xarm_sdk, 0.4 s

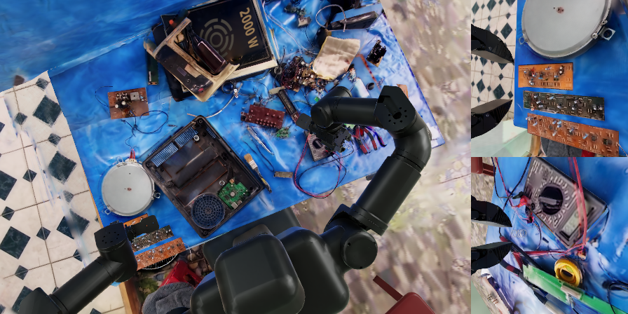R 192 -477 58, -32 -41 -86, 52 -83 20, 24. L 290 375 111, 3 27 -96, -99 13 1, 59. Camera 245 -57 1401, 7 -4 -100, -49 -87 0
right.set_servo_cartesian([192.3, -476.7, 58.1, 166.6, 28.3, 25.5])
right.set_gripper_position(220)
left.set_servo_cartesian([290.5, 374.6, 110.9, 179.5, 16.0, -97.4])
left.set_gripper_position(527)

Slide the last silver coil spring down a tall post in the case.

right.set_servo_cartesian([188.6, -480.6, 53.1, 165.9, 29.2, 24.7])
right.set_gripper_position(219)
left.set_gripper_position(520)
